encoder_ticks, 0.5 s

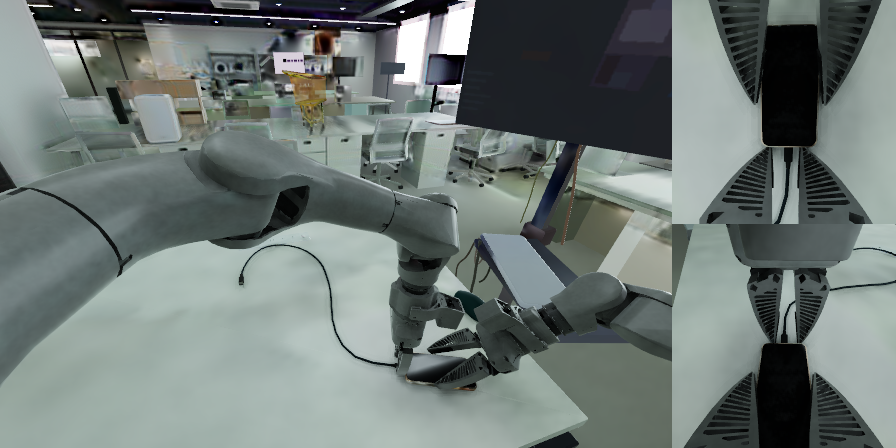R joints -50 -72 -16 -100 27 -6 66, 413 -209 23, 8 70 -71, 99 -11 1, 72. L joints -44 -11 113 -73 -63 64 -35, 427 -127 18, 1 0 -100, -99 11 -1, 34. Base. Camera 41 25 607, 87 0 -50, 0 -100 1
1477,1234,1863,913,2355,1985,2801,72,1543,1925,3330,1221,1331,2777,1647,34,0,0,2048

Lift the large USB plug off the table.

1477,1234,1863,911,2355,1979,2802,105,1481,1998,3280,1113,1288,2797,1661,36,0,0,2048
